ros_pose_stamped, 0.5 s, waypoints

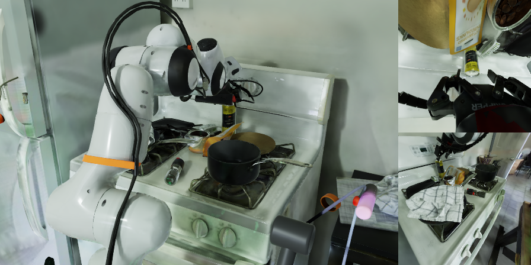R 831 98 161, 63 5 -78, -9 100 -1, 80. Camera -484 -442 656, 82 41 -40, 44 -90 -1
pose: {position: {x: 0.8312, y: 0.0976, z: 0.1607}, orientation: {x: -0.043, y: 0.942, z: 0.009, w: 0.333}}
gripper: {position: 0.0803}

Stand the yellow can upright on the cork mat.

pose: {position: {x: 0.8820, y: 0.1014, z: 0.1192}, orientation: {x: -0.042, y: 0.939, z: 0.015, w: 0.340}}
gripper: {position: 0.0789}
